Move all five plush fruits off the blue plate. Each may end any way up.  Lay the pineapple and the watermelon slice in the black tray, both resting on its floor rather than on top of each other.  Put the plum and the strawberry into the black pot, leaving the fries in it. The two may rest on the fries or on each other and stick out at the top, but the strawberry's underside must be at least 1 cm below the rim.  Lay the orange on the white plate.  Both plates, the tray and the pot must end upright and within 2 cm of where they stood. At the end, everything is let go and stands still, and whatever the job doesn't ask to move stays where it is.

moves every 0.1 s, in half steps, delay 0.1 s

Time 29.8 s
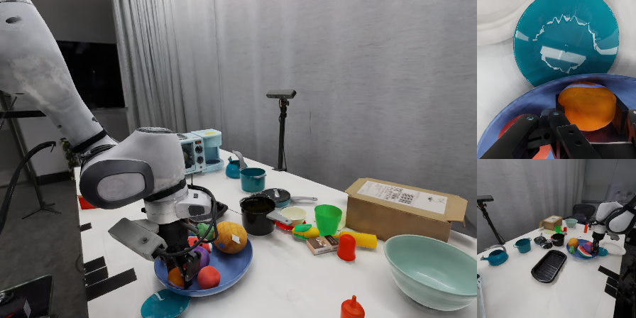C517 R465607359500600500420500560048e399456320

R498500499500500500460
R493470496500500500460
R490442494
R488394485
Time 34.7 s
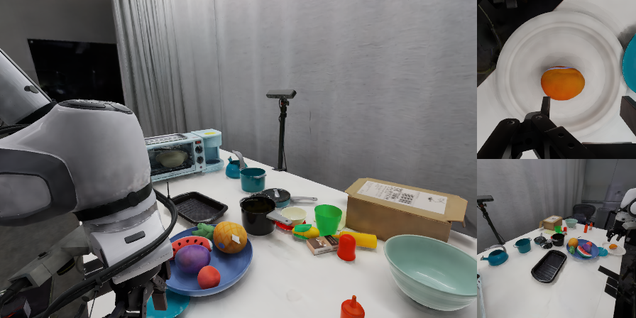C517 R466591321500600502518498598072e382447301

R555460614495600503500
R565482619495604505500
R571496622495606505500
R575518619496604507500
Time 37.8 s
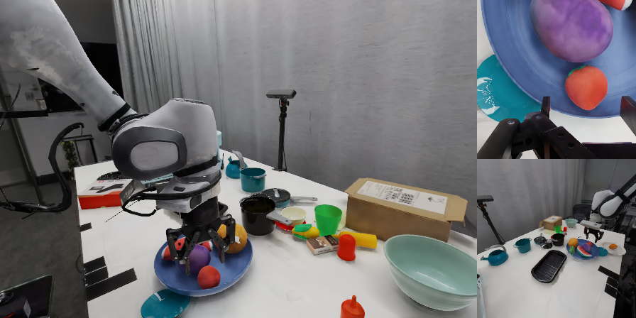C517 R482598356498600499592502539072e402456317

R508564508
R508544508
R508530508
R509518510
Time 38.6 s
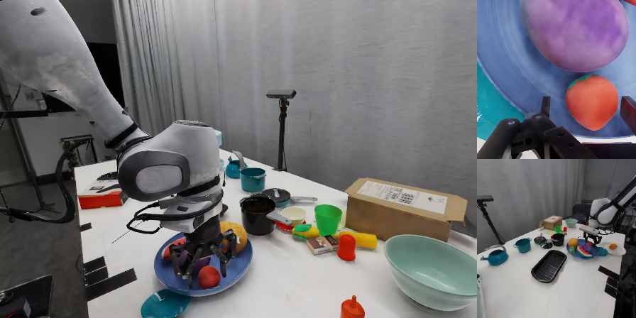C517 R482605356499600500592501539072e406459319

R505510505
R503508503500502500460
R502504501500502500460
R502500501500502500460
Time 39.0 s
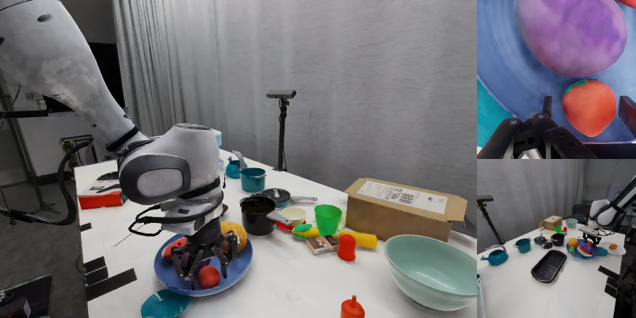C517 R482606357499600500592501539064e407460320

R502498499500502500460
R501498498500502500460
R499498496500500500460
R499500496500500500460
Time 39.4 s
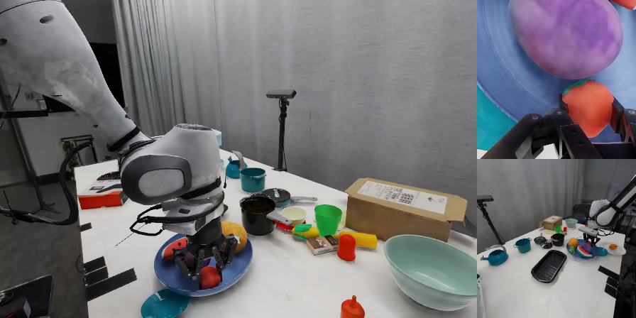C517 R483606357500600500592500538041e407460320

R498500499500500500460
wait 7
R493466496
R488432495
R498384509500496500490
R506344523
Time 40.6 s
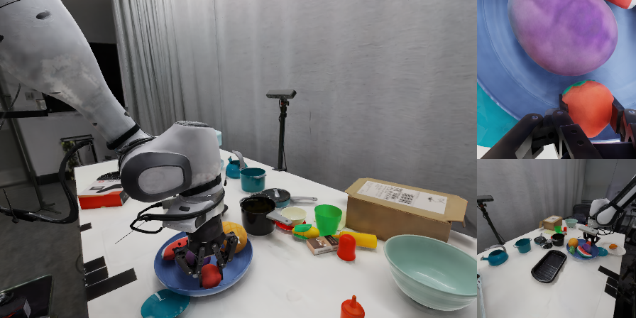C517 R484603357500600500592500538041e406459320

R530342560500488500490
R553356590498484501490
R572396617499480502490
R587434632497478503490
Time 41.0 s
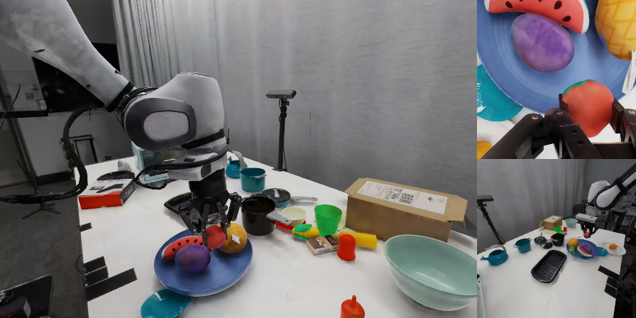C517 R488582367501600502591498542041e399455318

R602468645495478503490
R614490650495478503490
R626514657495478503490
R635526659495476503490
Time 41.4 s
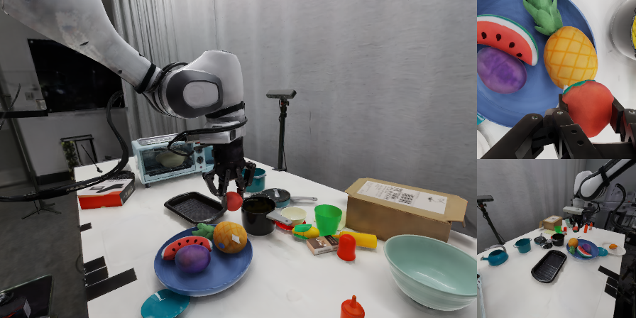C517 R499573388501600502586498551041e406462326

R622548640495478503490
R608564618494480502490
R580554574494486502490
R557536537494492502490
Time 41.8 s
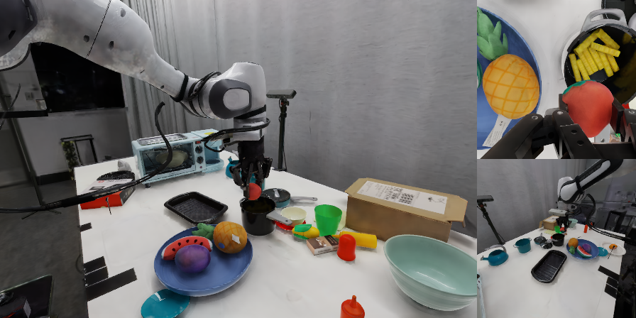C517 R512578409500600502581499559041e418478338

R540512510494496500490
R528494497
R520488491
R515490488
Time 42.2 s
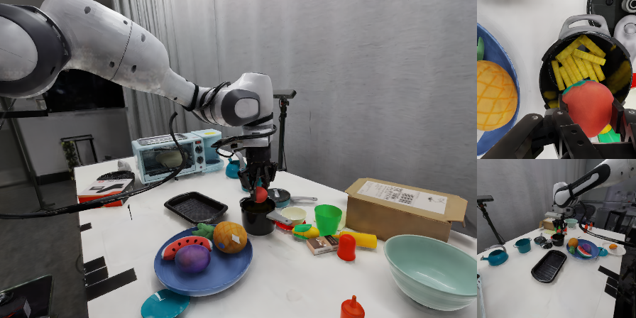C517 R516582413500600502580499560041e423488342

R511496489
R509502494
R503506497
R500506500
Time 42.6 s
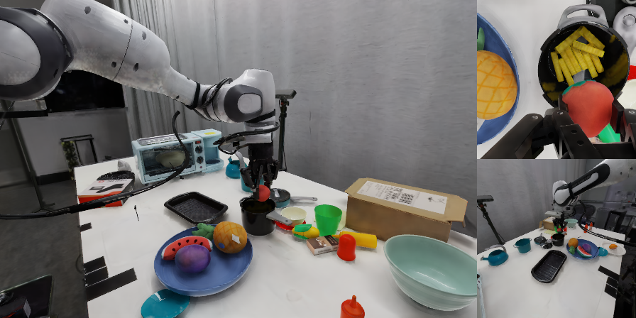C517 R518581412500600499579500561041e424489342

hold
hold
R498496501
hold
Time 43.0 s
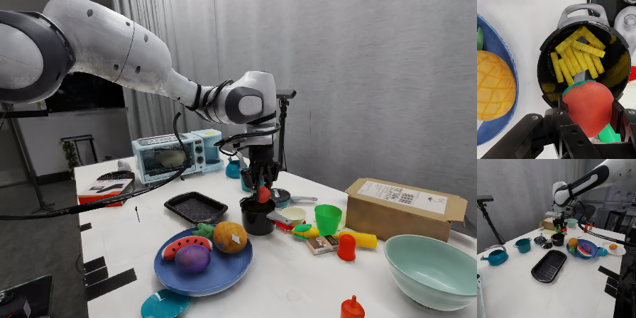C517 R518582412500600499579501561041e424490342

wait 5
R507526502
R516556506
R516582506
R517598508
R514594507
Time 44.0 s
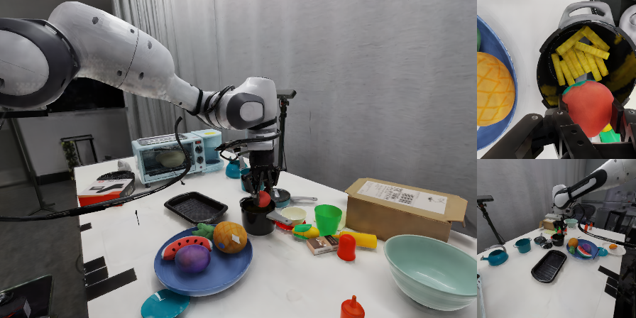C517 R518588411499600499579502561041e425492342

R509580504
R509550504
R507526504
R507510502
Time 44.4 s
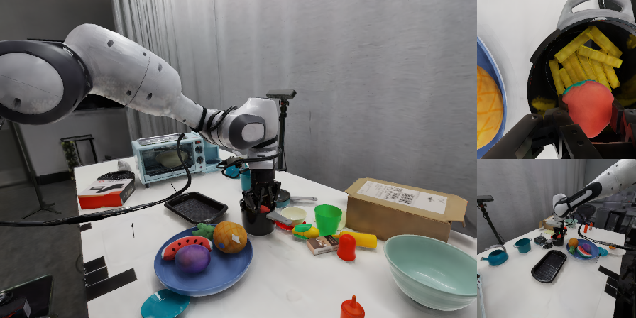C517 R518599412498600499579502561041e427497343

R507504502
R507504502
R507504502
R504504501
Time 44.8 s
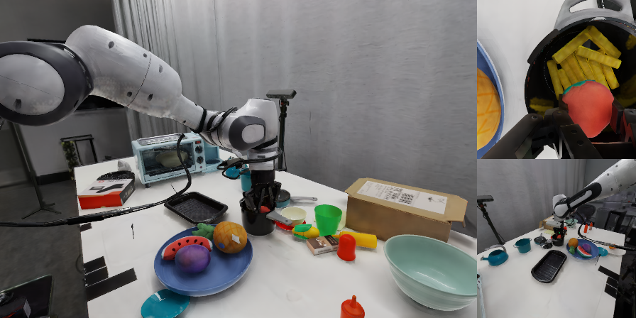C517 R519599412499600499579501561042e427497343

R502506499
R501506498
R499506498
R498504501
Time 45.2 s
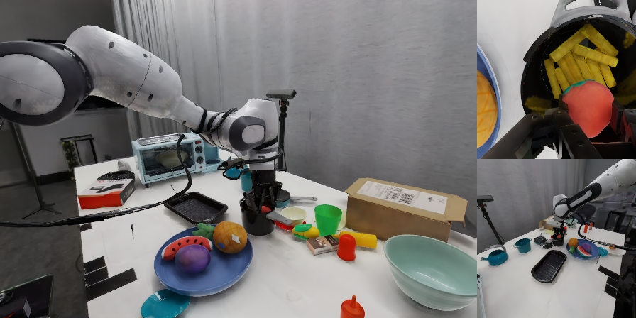C517 R519599412500600500579500561042e427497343

hold
hold
R499498502501498502514
R498498501502500501514
